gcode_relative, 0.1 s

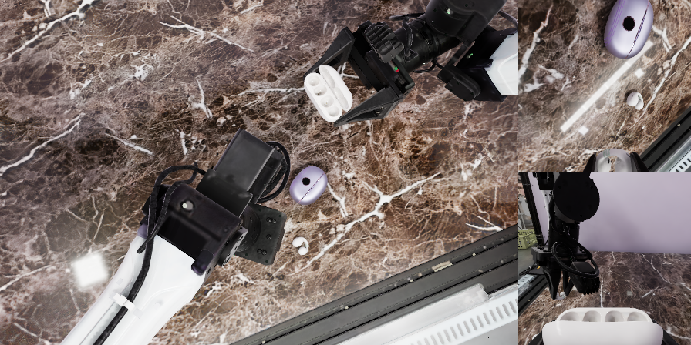R 299 -60 180, -16 99 0, 99 16 -2, 68. L 177 79 94, -11 -28 -95, -62 -73 28, 26. Camera 135 98 757, 18 -7 -98, -37 -93 0

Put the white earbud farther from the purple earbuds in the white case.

T1 G91 G1 X0.0 Y0.0 Z0.0 A0.0 B0.0 C0.0 S27.1
T2 G91 G1 X7.0 Y-3.0 Z6.7 A-3.7 B-2.1 C-0.5 S22.1
